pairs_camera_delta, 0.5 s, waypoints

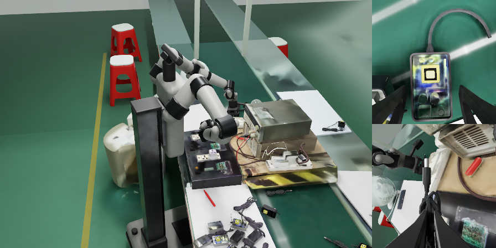R 196 12 1847, 44 -13 89, 35 94 -3, 8. L 321 -39 2265, 19 85 50, -27 53 -80, 58. Base. Camera 1277, 0 -83 -56

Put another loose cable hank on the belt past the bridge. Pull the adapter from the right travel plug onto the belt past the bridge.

R: position x=-7 y=-5 z=+11 rotation rx=+0.8 ry=-0.7 rz=+0.3 grip=-8 | L: position x=-1 y=-33 z=-29 rotation rx=-0.7 ry=+0.9 rz=-0.1 grip=+1 | base forward=+0 left=+0 turn_left=+0.1
